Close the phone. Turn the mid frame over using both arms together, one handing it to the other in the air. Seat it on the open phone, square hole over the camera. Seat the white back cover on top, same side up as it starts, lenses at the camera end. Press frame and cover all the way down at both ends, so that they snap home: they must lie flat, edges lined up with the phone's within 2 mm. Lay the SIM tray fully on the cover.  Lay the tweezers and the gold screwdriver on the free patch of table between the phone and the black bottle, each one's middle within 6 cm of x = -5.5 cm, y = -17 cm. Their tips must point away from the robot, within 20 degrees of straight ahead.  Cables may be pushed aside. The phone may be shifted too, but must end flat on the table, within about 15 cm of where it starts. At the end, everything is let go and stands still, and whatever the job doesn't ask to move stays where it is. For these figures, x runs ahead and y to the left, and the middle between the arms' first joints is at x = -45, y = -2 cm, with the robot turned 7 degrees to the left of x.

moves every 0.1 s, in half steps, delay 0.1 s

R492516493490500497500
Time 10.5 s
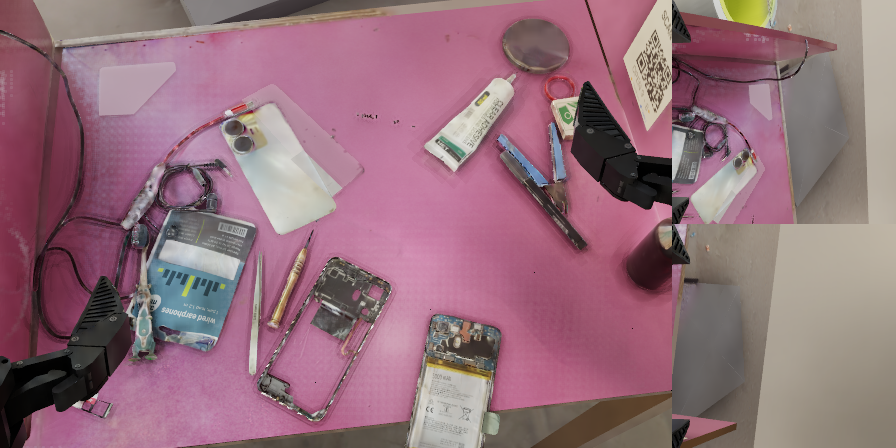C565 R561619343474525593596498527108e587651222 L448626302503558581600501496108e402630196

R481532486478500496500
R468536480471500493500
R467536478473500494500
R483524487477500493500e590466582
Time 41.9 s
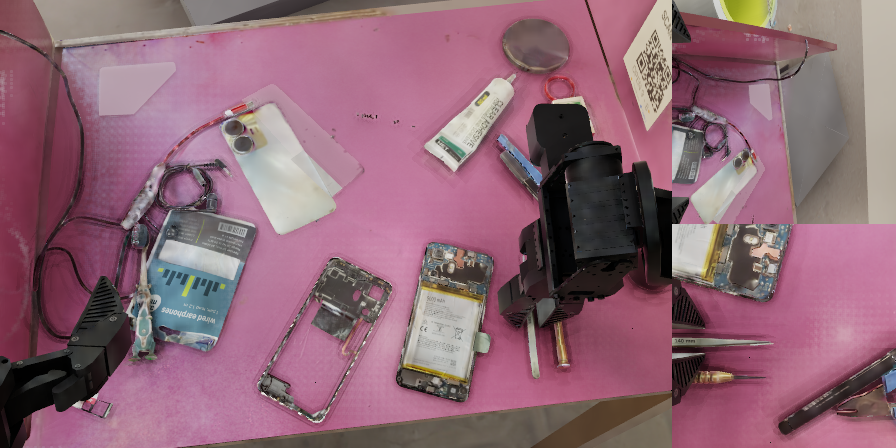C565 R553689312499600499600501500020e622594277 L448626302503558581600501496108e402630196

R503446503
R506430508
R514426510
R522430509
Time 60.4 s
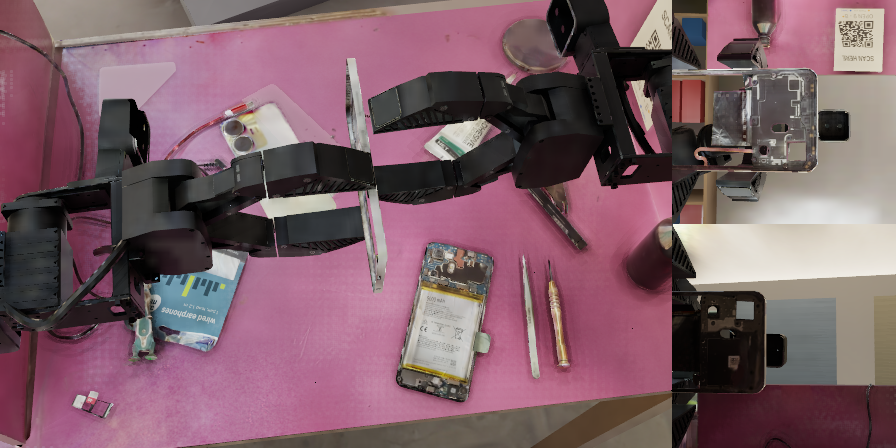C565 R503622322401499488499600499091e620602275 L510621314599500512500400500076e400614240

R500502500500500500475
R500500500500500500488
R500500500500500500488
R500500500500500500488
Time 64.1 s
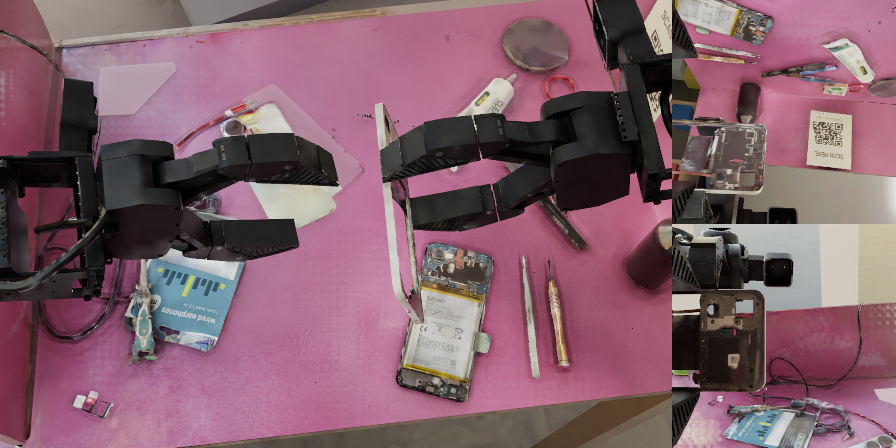C565 R511634319405531493531595495076e629595269 L501636320591539517537408513092e396606240

R511522491499504477490 L498522512494496521500
R509514497501504484490 L502514507496498513500
R508516494500504485490 L502516507496498513500
R512524493498504480490 L499522510493498517500
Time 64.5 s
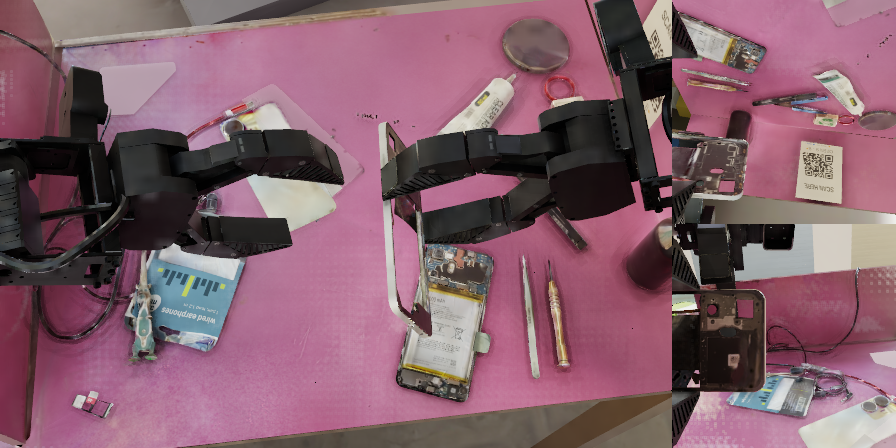C565 R513638318410544496544589494076e631593268 L500641322584551517548414518092e396605242

R511526491499504477490 L501522511492498519500
R507516496501502484490 L499516510496498513500
R507514492498502485490 L500516508495496515500
R512522493498504479490e501506496 L499524510494496519500
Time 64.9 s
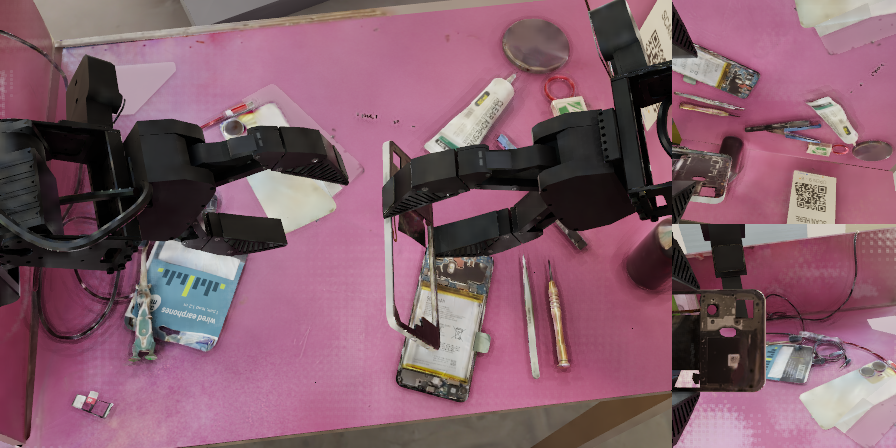C565 R515643316417556497556583492076e631592267 L499645324577562517558422522092e398605245

R511524491499504477490e501508498 L503522509494498519500
R504516493498504485490 L502516509496498513500
R503518489498502485490 L499516510496496513496
R509522490499504481490 L497524511494496519500e518512518
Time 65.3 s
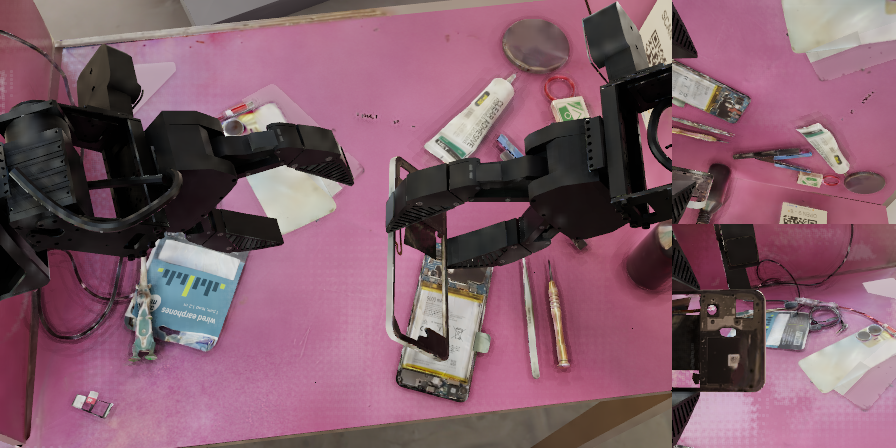C565 R518648315427568499568572489076e631592268 L499651327567572516567431527091e401605249

R508524488498504479490 L499526510492498520500e525514522
R505516491498502485490 L502516509494498513500
R505516491498502485490 L498516512496496513500
R511522493500504479490 L497522511494496519500
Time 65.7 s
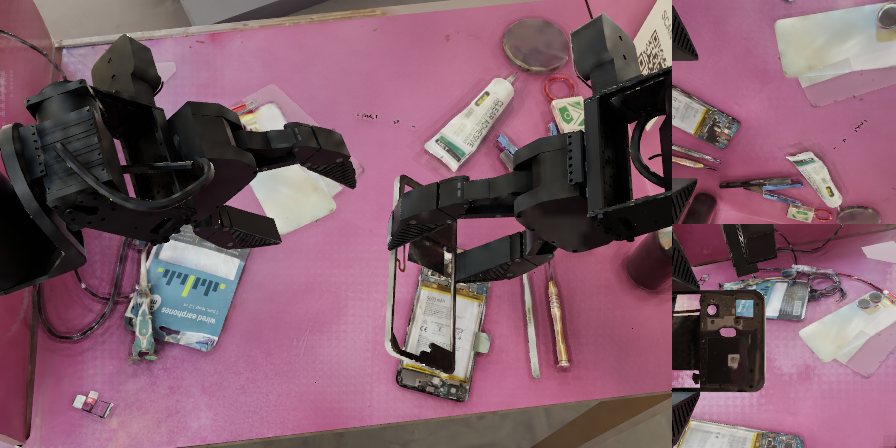C565 R520652314436576500576564487076e630593268 L498655328558580514574440531089e404606252

R507524490499504477490 L498526512494496521500
R503516490499502483490e487516509 L499518510496496513500
R505516491498502485490e487520509 L499518510496496513500
R507524492499504481490 L495524511494496519500e529512521
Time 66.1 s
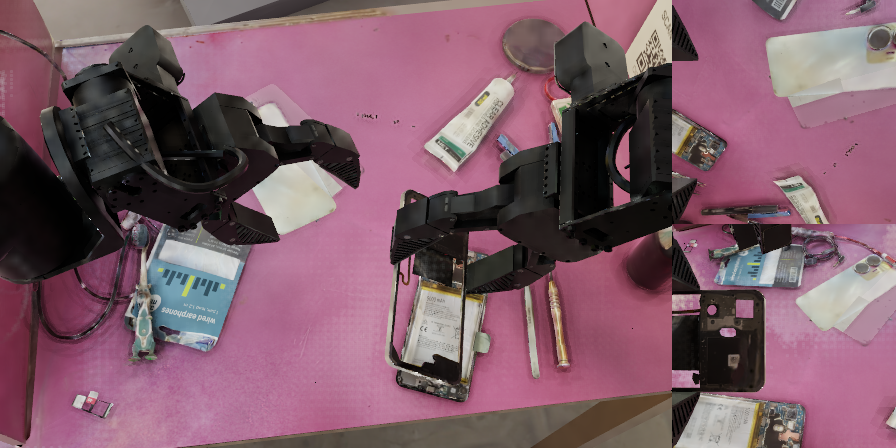C565 R522657312447585501584552485076e628594270 L498659330548587512580451535089e408606256

R508528488498504479490 L498526512494498521500e536512527
R503518489498502485490 L502518509494496513500
R507518492499502483490 L497520510495496515500
R511522493498502479490 L494524513494496519500
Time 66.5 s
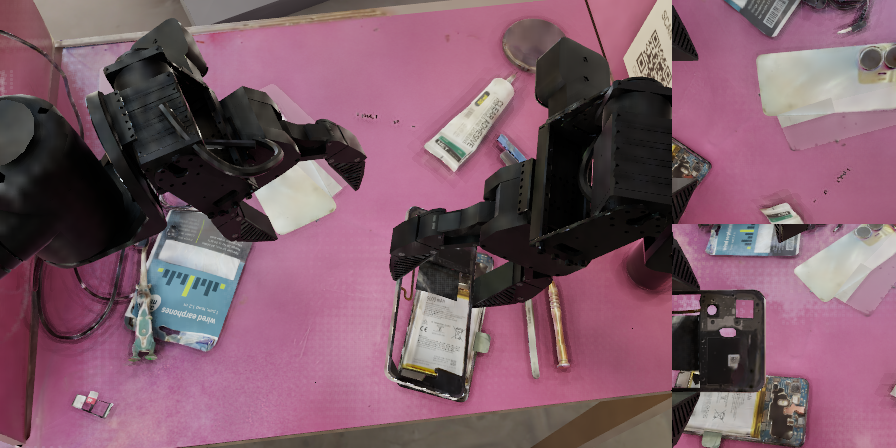C565 R524661311459591502590541482076e625596273 L497664332536593510585463539089e413608260

R508524488498502479490 L498526512494496521500
R504516493501502484490e480518511 L497518510495496515500
R504518493499502483490e478518512 L499518510495498515500
R507522490497504482490 L494522513495496517500e529478528
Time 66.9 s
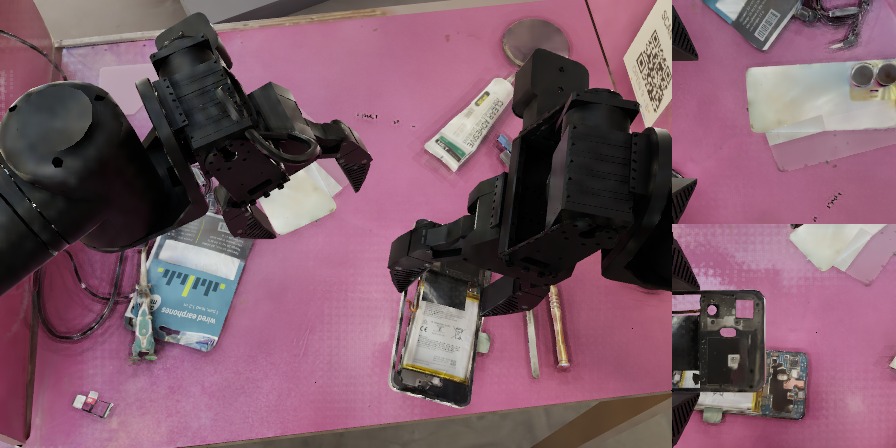C565 R526665309472596502594527480076e621598276 L496668334524597507588476542089e419607265

R507526490498504480490 L498524512495496517500e531474528
R507520492499504483490 L493520510495496517500
R504518493500502485490 L496520505494498513500
R506516495500502487490e482486518 L498518506495498511500
